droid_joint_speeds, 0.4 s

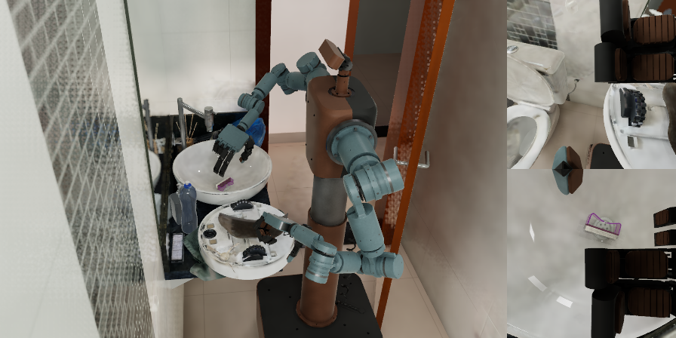R joints 145 -31 3 104 -123 -4 -13, 364 -271 128, 4 -29 -96, -88 -46 11, 108, tips -77 -54 120, -108 -176 112, -83 -188 109, -14 -81 61, 5 -92 53. L joints -69 -80 -142 131 -107 -105 -86, 262 307 165, 34 37 -86, 67 -74 -5, 147, tips -80 47 121, -119 211 86, -92 221 83, -12 82 60, 8 92 53. Camera 464 1496 1307, -9 -82 -56, -99 11 0

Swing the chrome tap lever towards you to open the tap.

[0.14, 0.59, 0.49, 0.89, 0.36, 0.53, 0.23, 0.23, 0.000, 0.000, 0.000, 0.000, 0.000, 0.000, 0.000, 0.000, 0.000, 0.000, 0.000, 0.000, 0.000, 0.000, 0.000, 0.00, 0.00, 0.00, 0.00, 0.00, 0.00, 0.00, 0.01, 0.000, 0.000, 0.000, 0.000, 0.000, 0.000, 0.000, 0.000, 0.000, 0.000, 0.000, 0.000, 0.000, 0.000, 0.000]
